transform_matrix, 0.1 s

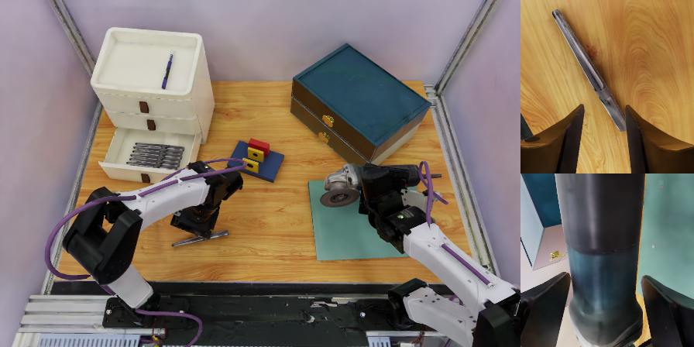R 307 -245 144, 77 -28 -57, -59 0 -81, 71. L 206 183 59, 7 39 -92, 97 -22 -2, 37. Camera -158 15 971, 50 2 -86, 1 -100 -1
right matrix: -0.225 -0.591 0.775 0.307 -0.960 -0.001 -0.280 -0.245 0.166 -0.807 -0.567 0.144; gripper: 0.071
left matrix: 0.212 0.975 0.072 0.206 0.893 -0.223 0.392 0.183 0.398 -0.019 -0.917 0.059; gripper: 0.037

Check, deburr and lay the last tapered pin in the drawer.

right matrix: -0.234 -0.534 0.812 0.317 -0.964 0.022 -0.264 -0.240 0.123 -0.845 -0.520 0.159; gripper: 0.030
left matrix: 0.210 0.975 0.073 0.206 0.893 -0.222 0.390 0.182 0.397 -0.017 -0.918 0.059; gripper: 0.038
